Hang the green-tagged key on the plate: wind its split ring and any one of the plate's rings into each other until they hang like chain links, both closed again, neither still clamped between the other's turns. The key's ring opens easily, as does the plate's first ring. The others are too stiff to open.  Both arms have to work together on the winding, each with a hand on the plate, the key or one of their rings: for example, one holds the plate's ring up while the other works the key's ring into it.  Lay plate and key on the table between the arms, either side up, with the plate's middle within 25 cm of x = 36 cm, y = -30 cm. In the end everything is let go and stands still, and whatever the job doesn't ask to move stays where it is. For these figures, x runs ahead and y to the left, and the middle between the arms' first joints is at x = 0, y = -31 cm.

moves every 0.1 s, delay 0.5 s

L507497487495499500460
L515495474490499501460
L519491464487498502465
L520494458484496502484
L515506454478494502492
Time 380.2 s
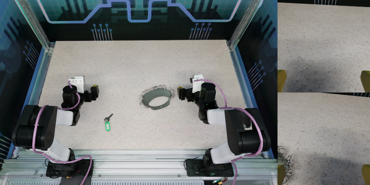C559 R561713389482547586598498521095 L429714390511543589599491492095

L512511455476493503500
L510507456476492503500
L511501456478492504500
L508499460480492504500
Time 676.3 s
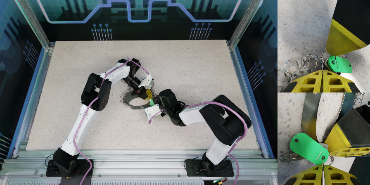C559 R518726377465564569460424550003 L513731379571553454460477411002

R504515489493499496498 L500496490497503496498
R504515489493499496498 L500495490497503497498
R504515489493499496498 L500495490496502497498
R504515489493499496498 L500495490496502497498
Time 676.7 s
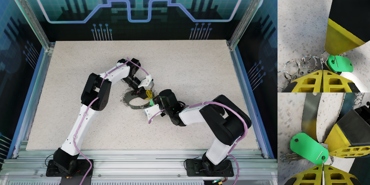C559 R517726377464564568460424550003 L513731379571553454456482412002

R504515489493499496498 L500495490496502497498
R504515489493499496498 L500495490496502497498
R504515489493499496498 L500495490496502497498
R504515489493499496498 L500495490496502497498
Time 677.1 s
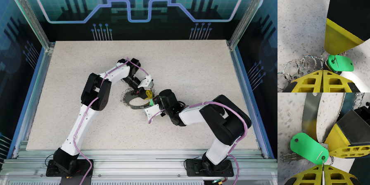C559 R517726377464564568460424550003 L513731379571553454455484412002

R504515489493499496498 L500495489496502497498
R504515489493499496498 L500495489496502497498
R504515489493499496498 L500495489496502497508
R504515489493499496498 L500495490496502497500
R504515489493499496498 L500495489496502497500
R504515489493499496498 L500495490496502497500
R504515489493499496498 L500496490495502498500
R504515489493499496498 L500496490495502498500
R504515489493499496498 L500496490495501498500
R504515489493499496498 L500496490495501498500
R504515489493499496498 L500496490495501498500
R504515489493499496498 L500496490495501498500
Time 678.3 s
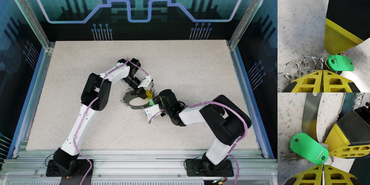C559 R517726377464564568459424550003 L513731379571553454454485412002

R504515489493499496498 L500496490495501498500
R504515489493499496498 L500496490495501498500
R504515489493499496498 L500496490495501498500
R504515489493499496498 L500496490495501498500
R504515489493499496498 L500496490495501498500
R504515489493499496498 L500496490495501498500
R504515489493499496498 L500496490495501498500
R504515489493499496498 L500496490495501498500
R506517487492499495498 L500497492495501499500
R507520485491499494498 L500498494496500499500
R508521484491499494498 L500498495497500499500
R508522483490499493498 L500498495496500499500
R509524482489499493498 L500498495496500499500
R510525482489499493498 L500497495496500499500
R510525481488499492498 L500497495496500499500
R510525481489499492498 L500497495491496502500
R510525481489499492498 L500497495486493505500
R510525481489499492498 L500497495487493505500
R510525481489499492498 L500497495489495504500
R509525481488499493498 L500497495497500499500
R509525481488498493498 L500497495503505495500
R509525481489498493498 L500497496508508492500
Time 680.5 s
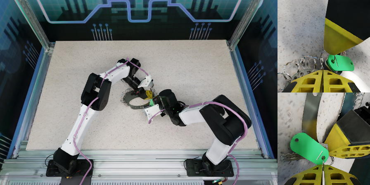C559 R517726377464564568459424550003 L513731379571553454455484412002

R509525481489498493498 L500497496512511489500
R509525481489499493498 L500497495509509491500
R509525481489499493498 L500497495506507493500
R510525481489499492498 L500497495497501498500
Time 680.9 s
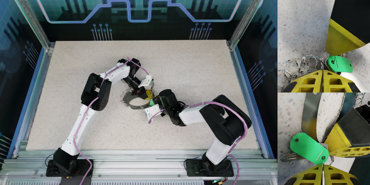C559 R518726377465564568459424550003 L514731379571553454458479412002

R510525482489499492498 L500497495490496503500
R510525482489499492498 L500497495485492507500
R510525482489499492498 L500497495480489509500
R510525481489499493498 L500497495483490508500
